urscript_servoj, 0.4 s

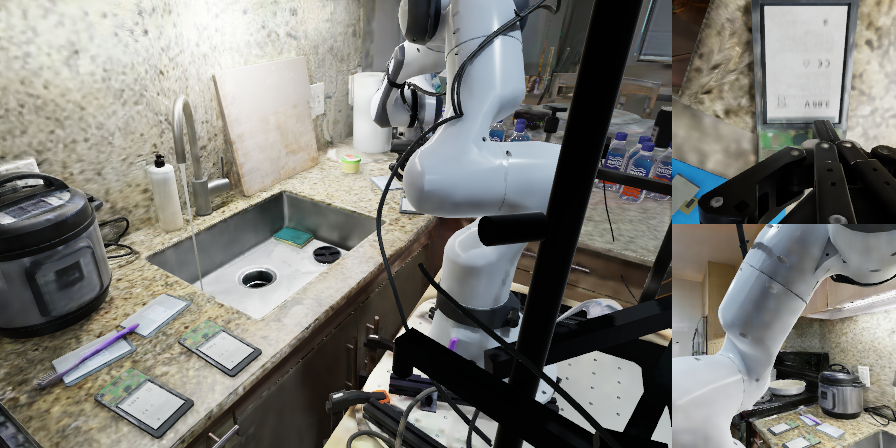R joints -60 35 -1 -104 1 137 9, 312 -561 31, -1 3 -100, 94 34 0, 0. Camera -89 639 577, 42 -78 -47, -88 -48 0
servoj([-1.0488, 0.6081, -0.0122, -1.8175, 0.0123, 2.3982, 0.1654])
rq_move(254)

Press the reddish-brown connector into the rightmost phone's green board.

servoj([-1.0428, 0.6284, -0.0116, -1.8131, 0.0099, 2.4365, 0.1729])
rq_move(255)
